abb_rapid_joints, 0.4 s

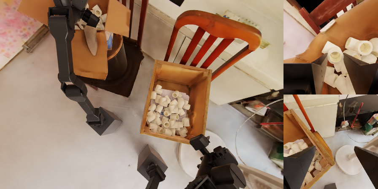R joints -13 63 84 -61 -1 0, 284 -293 339, 75 -15 -65, -21 -98 -1, 85. L joints 42 110 132 -52 2 39, 397 572 394, 68 55 -49, 26 -80 -54, 29. Camera 150 -7 911, 18 15 -97, 65 -76 0
T_ROB_R: MoveAbsJ [-12.6,62.9,83.7,-61.1,-0.7,-0.1], vmax, fine, tool0;
T_ROB_R: g_MoveTo 85.5;
T_ROB_L: MoveAbsJ [41.6,110.1,132.0,-51.5,2.2,39.4], vmax, fine, tool0;
T_ROB_L: g_MoveTo 29.4;

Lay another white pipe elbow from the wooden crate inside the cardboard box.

T_ROB_L: MoveAbsJ [41.7,110.2,132.0,-51.9,2.5,40.3], vmax, fine, tool0;
T_ROB_L: g_MoveTo 56.6;
